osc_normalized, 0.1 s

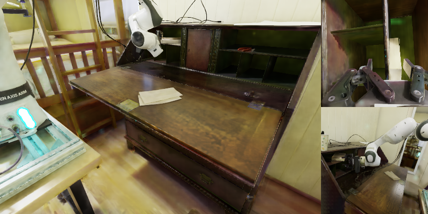R 847 49 135, 93 31 -19, 21 -6 98, 66. Camera -55 -653 285, 68 54 -49, 62 -79 -2

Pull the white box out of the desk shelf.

[0.033, -0.006, -0.005, -0.024, -0.010, 0.001, -0.49]
